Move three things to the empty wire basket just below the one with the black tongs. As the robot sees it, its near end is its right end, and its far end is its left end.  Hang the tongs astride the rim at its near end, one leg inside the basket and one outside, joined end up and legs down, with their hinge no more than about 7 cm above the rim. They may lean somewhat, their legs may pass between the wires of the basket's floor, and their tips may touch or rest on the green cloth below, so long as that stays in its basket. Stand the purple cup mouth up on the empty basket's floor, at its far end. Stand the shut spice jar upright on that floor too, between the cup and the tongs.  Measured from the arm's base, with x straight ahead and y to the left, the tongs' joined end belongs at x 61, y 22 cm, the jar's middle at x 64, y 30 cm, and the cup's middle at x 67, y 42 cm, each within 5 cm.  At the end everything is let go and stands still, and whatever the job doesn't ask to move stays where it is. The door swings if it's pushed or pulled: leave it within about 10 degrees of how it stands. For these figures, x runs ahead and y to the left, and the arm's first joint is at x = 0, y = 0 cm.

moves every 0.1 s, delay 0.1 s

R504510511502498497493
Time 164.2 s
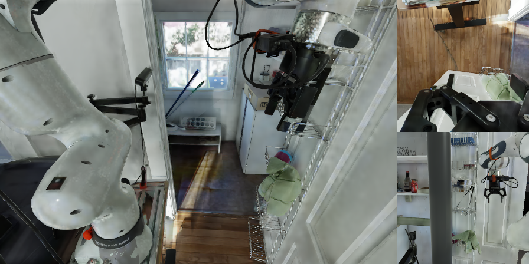C532 R546553340480598495504506600088e443479318

R507520522504495494493
R507521524505495494493
R506526530506493494500
R507527533507492493500
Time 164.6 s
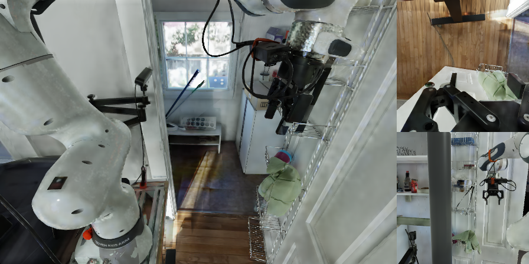C532 R548557344485599497501503600081e443479318

R509529537509492491500
R509531539509491490500
R509532540509491490500
R509532540509491490500
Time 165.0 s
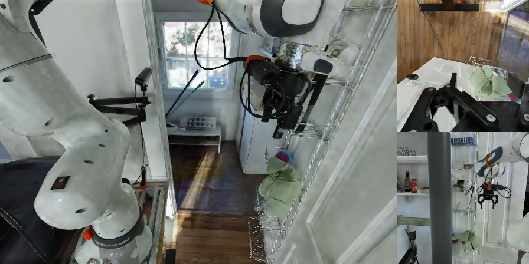C532 R551566354493600503493496600081e443479318

R509532540509491491500
R510533540509491491500
R511533540509491491500
R512534540508491491500
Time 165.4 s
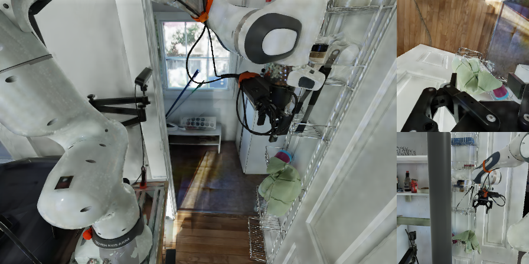C532 R554576365502599511483490598081e444479318

R512534540508491491500
R512534541509491491500
R512533541508491491500
R512533540508491490500
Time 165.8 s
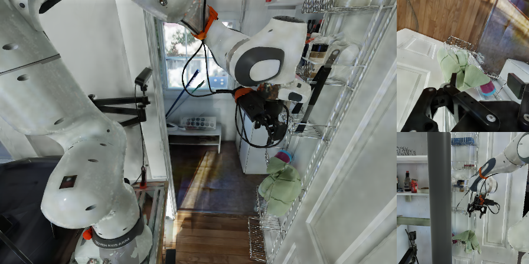C532 R558586375511598519473485595081e449479320

R513533540507491490500
R514533540506491489500
R515533540505491489500
R515534540504490488500
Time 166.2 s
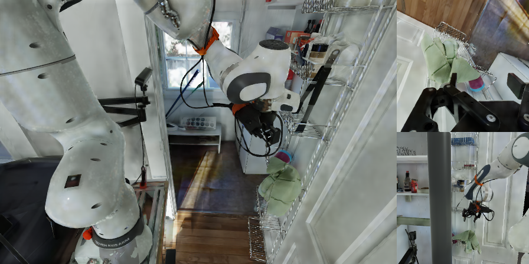C532 R561595386519595526463482591081e457480323

R516534540502490487500
R517534540501490486500
R517532538500491486500
R519531538498490485500
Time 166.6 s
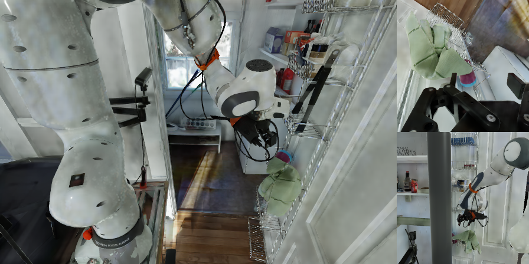C532 R565605397529591530453486587081e468482328

R521531538497490484500
R520526534498492486500
R521527535497493485500
R522525535496493483500
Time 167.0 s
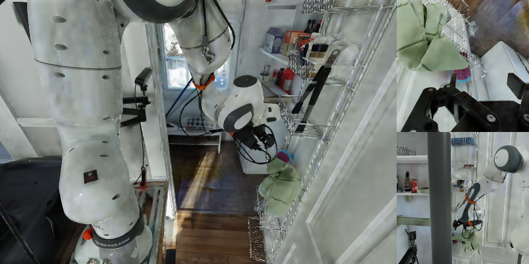C532 R569614405539587531443497582081e477487336

R521520532496494485500
R520519532495494485500
R519517528496495486500
R520514522496496487500
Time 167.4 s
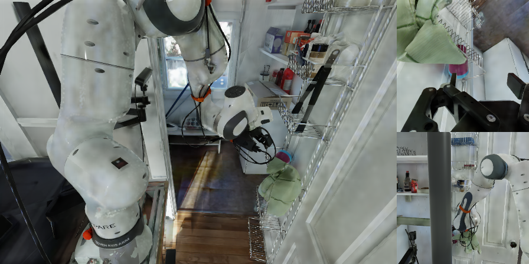C532 R573620413549582529437510577081e479494351

R519512518497497489500
R516508514498498491500
R515505512498498492500
R514503509498498493500
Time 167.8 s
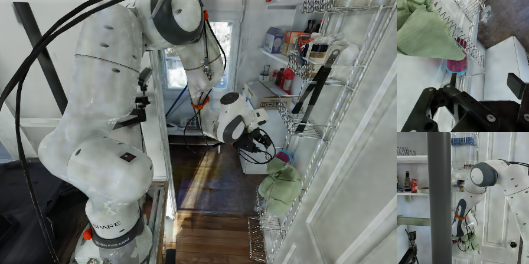C532 R576625418555579529435518574081e479500361

R512502509498498493500
R511502509498498492500
R511503510498499492500
R510504510497499492500
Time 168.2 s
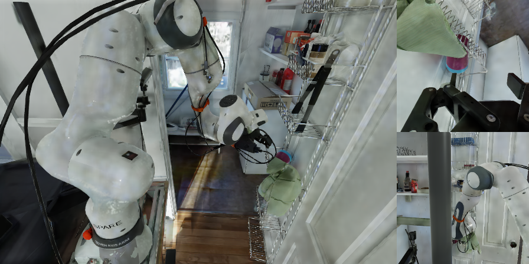C532 R578626420558576528435522572081e478503365

R509502508498499494500
R508500506499499495500
R508498503500500496500
R508496501
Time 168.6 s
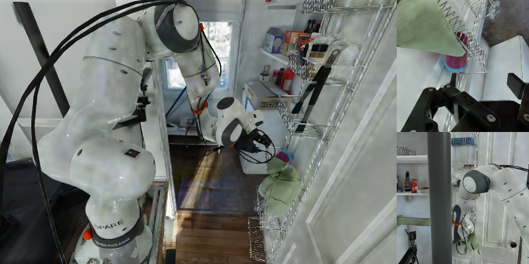C532 R578628422560575528435526571081e477506369

R507496501
R506496502
R505498502
R503500502
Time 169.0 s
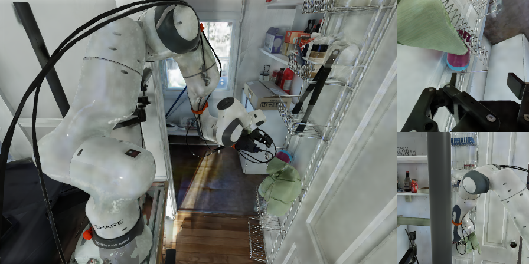C532 R580627422562574528436527572081e477506370

R501501501
hold
hold
hold
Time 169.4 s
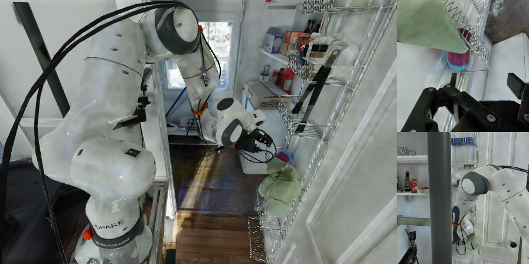C532 R580627422563573528436528571081e477507371

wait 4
R512507501501503500500
R525514503502507500500
R527516504502507500500
R534523505502509500500
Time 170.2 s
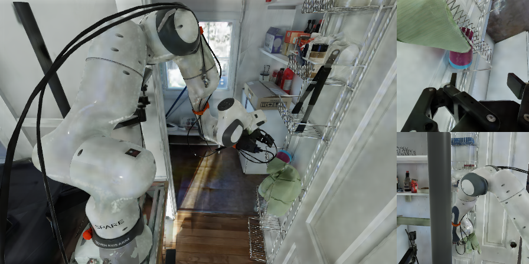C532 R583627422564572527438528573081e477509372

R539528506503511500500
R533525506503510501500
R534526507503510501500
R535527506504510502500
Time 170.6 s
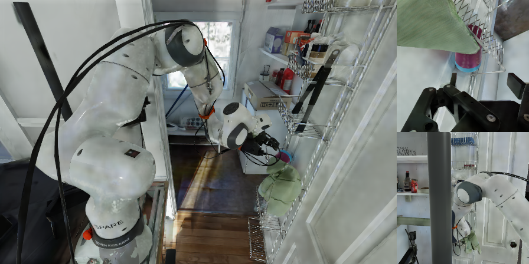C532 R592633423567571523444528578081e480517377

R535526505504510503500
R535526504503509504500
R532526503503508506500
R528525503502507508500
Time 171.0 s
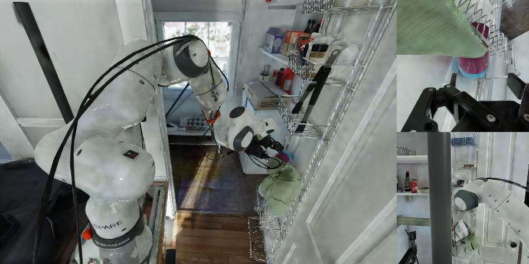C532 R600639425568571519450526582081e484525380

R523523503502505509500
R519521504502504510500
R515518504502503509500
R512517503501502509500
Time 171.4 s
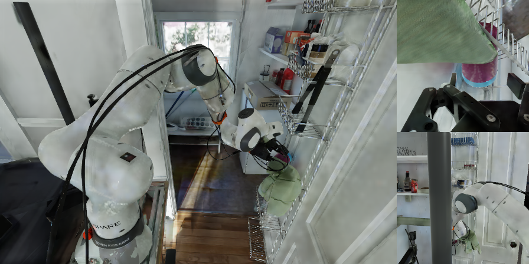C532 R607644425564575516452522585081e489530379

R510515503500501509500
R509515502499500509500
R508514502499499508500
R508513502499499508500
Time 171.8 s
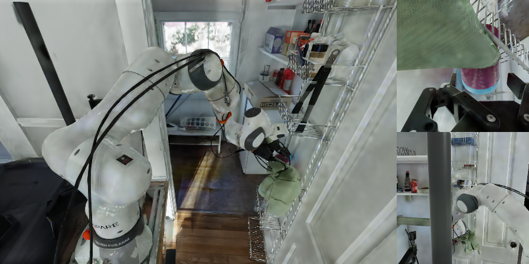C532 R609648425558580515452518586081e493532377

R508513501499498507500
R507513501499498507500
R507513501499498507500
R507512501499499507500
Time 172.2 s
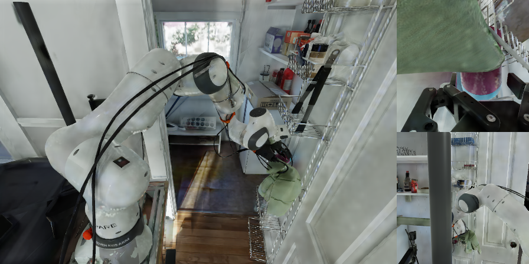C532 R610651426554583515451516586081e497533375

R507512501498499507500
R507511501498499507500
R506509501499498505500
R505506501499498503500
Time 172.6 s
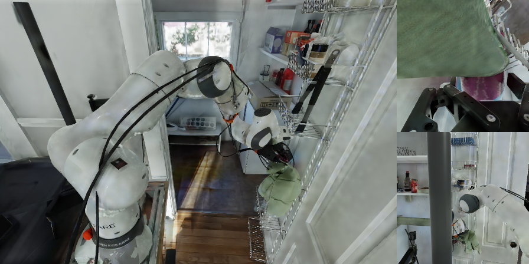C532 R611653426549586514450515586081e499534374

R504505500
R503503500
R502503500
R502502500
